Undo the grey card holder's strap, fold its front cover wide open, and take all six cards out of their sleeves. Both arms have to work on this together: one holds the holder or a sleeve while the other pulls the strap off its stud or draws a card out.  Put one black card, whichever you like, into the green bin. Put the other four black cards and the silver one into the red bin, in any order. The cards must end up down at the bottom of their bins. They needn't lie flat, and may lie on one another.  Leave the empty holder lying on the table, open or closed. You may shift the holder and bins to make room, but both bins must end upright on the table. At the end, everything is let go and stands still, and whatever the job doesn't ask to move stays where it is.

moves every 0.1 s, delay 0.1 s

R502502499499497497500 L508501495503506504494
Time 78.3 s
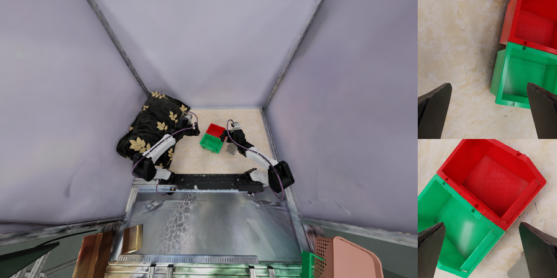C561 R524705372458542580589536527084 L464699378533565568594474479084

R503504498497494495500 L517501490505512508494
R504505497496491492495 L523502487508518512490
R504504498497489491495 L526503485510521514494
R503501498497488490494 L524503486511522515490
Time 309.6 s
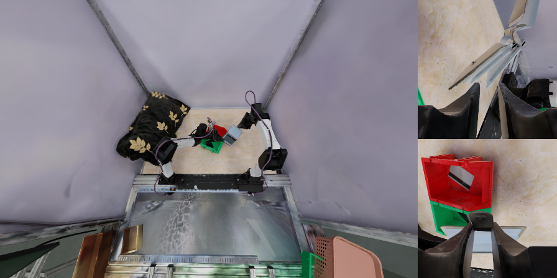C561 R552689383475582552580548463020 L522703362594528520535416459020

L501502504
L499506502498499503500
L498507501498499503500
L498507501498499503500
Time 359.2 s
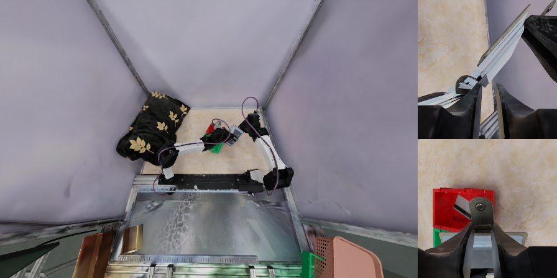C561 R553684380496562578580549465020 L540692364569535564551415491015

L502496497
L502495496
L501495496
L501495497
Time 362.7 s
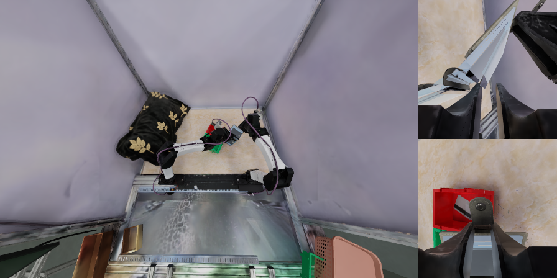C561 R553684380496562578580549465020 L540689362569535564551415491015

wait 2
L500501502
L501501502
L502500503
L502500503
L502501502
L502503501
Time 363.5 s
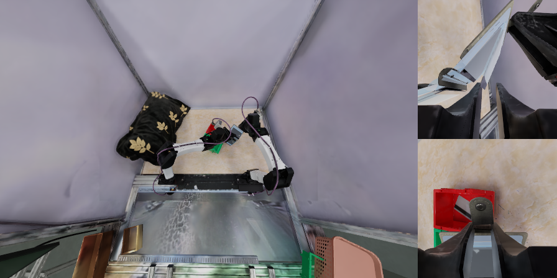C561 R553683380496562579580550466020 L541688362569534564551414491015

L502505500
L501507501
L501507501
L501507501
L501507500
L501507500
L501507500
L501506500
L501506500
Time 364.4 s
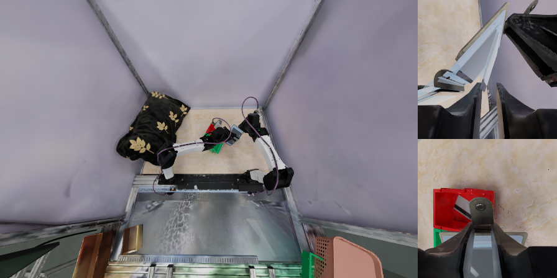C561 R553684380496562578580549465020 L541687362569534564550414491015

L501505499
L501503499
hold
hold
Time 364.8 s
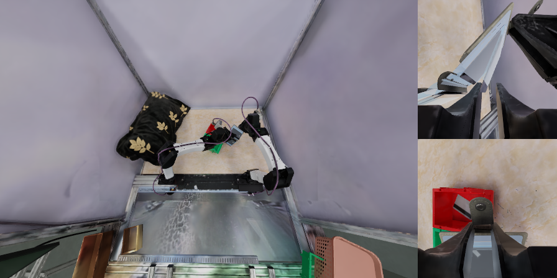C561 R553684379496562578580549465020 L541689363569534564551414491015

hold
L499501500500500500495
L499501500500500500495
L499502499500500500494
L498503499
L498503499
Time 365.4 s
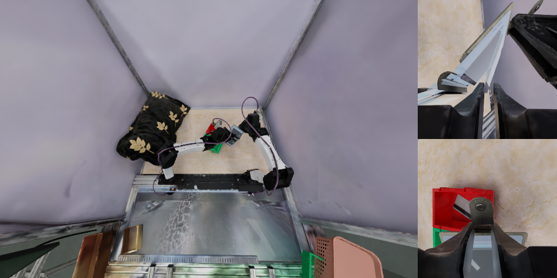C561 R553684379496562578580549465020 L541689363569534564551414491007

L497504499
L497505498500500500495
L496505498500500500495
L496506498500500500495
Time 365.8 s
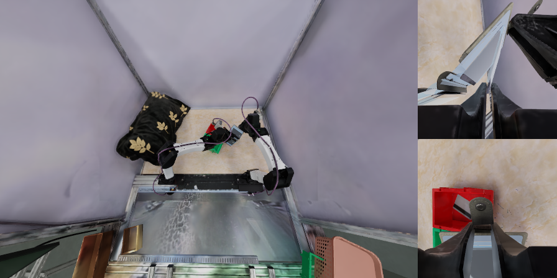C561 R553684380496562578580549465020 L541688362569534564550414491004

L495507498
L495508498
L495508498
L494508498499500502506
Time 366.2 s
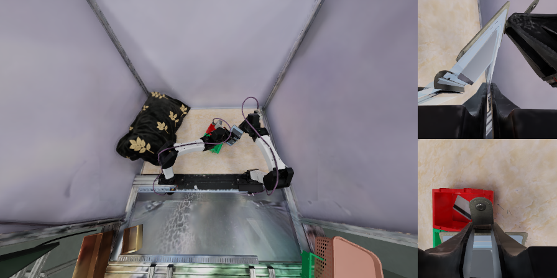C561 R553684380496562578580549465020 L541688362570533564549414490003

L494508499
R499498500 L494507499
R499497501 L495506498499499503500
R500497501 L495506499499499503500
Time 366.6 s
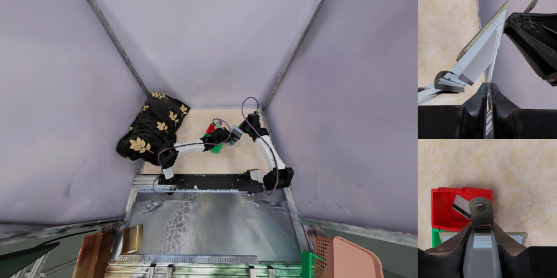C561 R553684379496563578580549465020 L541688362570532563549413490003

R500497501 L496506499499499503500
R500497501 L496505500499499503500
R500497501 L497505500
R500497501 L497505501
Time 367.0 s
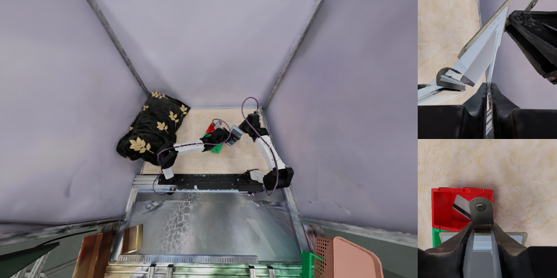C561 R553684379496563578579549464020 L541689361570533563549414490003

R500497501 L498504501
R500497501 L498504501
R501497501 L498504502
R501497501 L498504502
R501497501 L499504502
R501497501 L499504502
R501497501 L499504501
R501497501 L499503501
R501497501 L499503501
R501497501 L499503501
R501497501 L499502502
R501497501 L499502502
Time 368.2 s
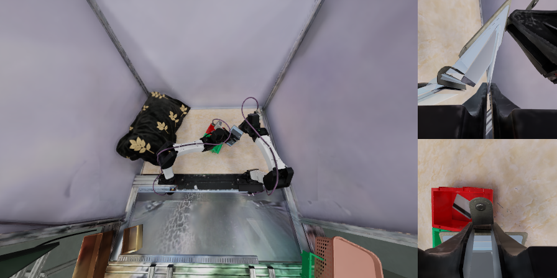C561 R553684379496563578580549465020 L541689361570533563550414491003

R501497501 L499502502
R501497501 L499501502
R500497501 L499502502
R500497501 L499502501
R500498501 L499502501
L499502501
L499503501
L500501500500500500514
L501499499500500500507
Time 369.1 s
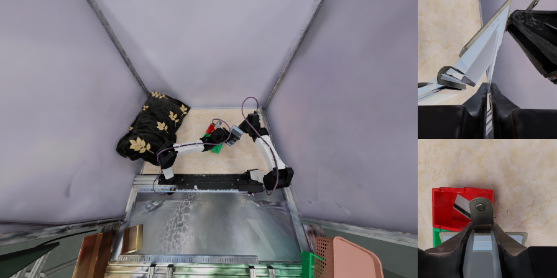C561 R553684380496562578580549465020 L540689362569535564551415491006

L502498498
R499506498 L508489496501503495500
R498507497 L509486495502504493500
R498507497 L509486494502504493500
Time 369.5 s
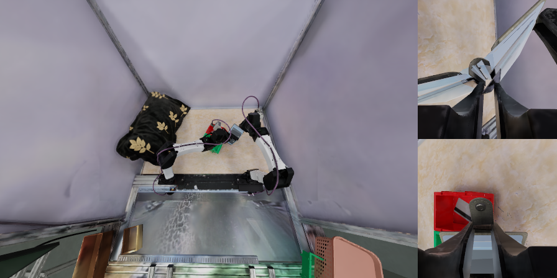C561 R554682380497561579580549465020 L538693362565539565556417494011

R498507497 L508486493502504493500
R498507497 L508486492502504493500
R498507497 L508486492502504493500
R499505498 L509484492502504493500
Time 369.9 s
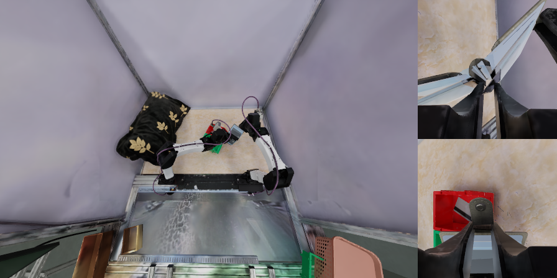C561 R554683380497562579580549465020 L537694362564540565557418495011

R499502499 L509482493502504492500
L509481493502504492500
L509481494502504492500
L508481495502504492500
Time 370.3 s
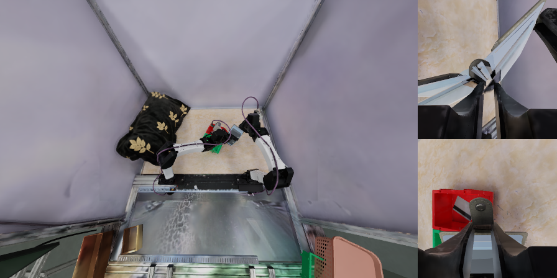C561 R553684380496562579580549465020 L537694362564540565557418494011

L508482496502503493500
L507482497502503493500
L507482497502503493500
L506483498502502494500
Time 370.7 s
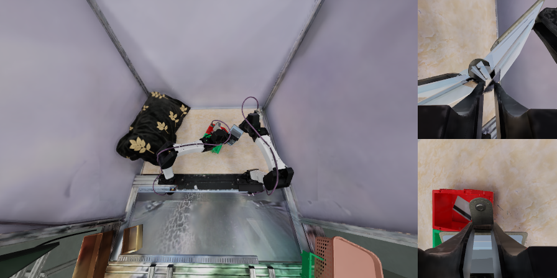C561 R553684380496562579580549465020 L538694362566539565555417494011

L505485499502502495500
L503489500501501496500
L502492500
L501495501
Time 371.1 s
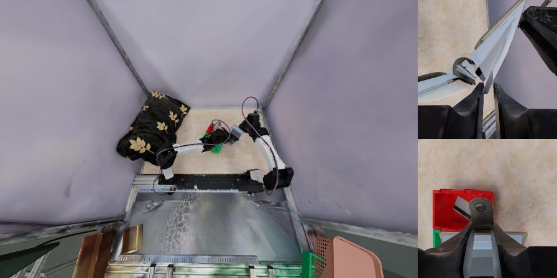C561 R553684380496562579580549465020 L539690361568535564552415491011

L501498501
hold
hold
L500499501504502498500
L499500500509504497500
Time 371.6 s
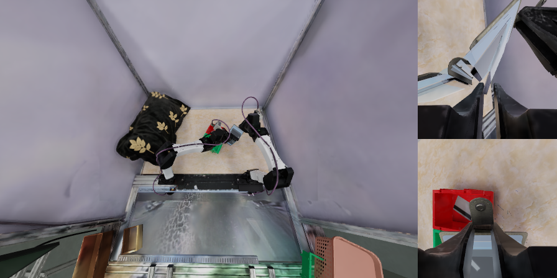C561 R553684380496562578580549465020 L539690361569534564551414491011

L499501498513507495500
L498502496515509495500
L499499497516510495500
L499496499518510494500
